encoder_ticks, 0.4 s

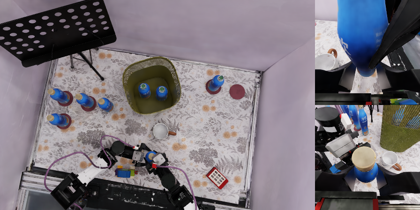R joints 47 62 41 2 -1 7, 247 -33 215, 64 69 -32, 71 -70 -10, 52. L joints -37 97 40 46 59 3, 228 -44 142, -10 -99 -11, -99 8 11, 52. Camera 300 -60 1547, 14 2 -99, 16 -99 0
2579,2752,2517,2073,2041,2124,52,1627,3155,2505,2566,2714,2086,52

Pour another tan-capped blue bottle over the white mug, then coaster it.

2595,2734,2523,2123,2096,2081,12,1635,3160,2489,2626,2698,2108,12
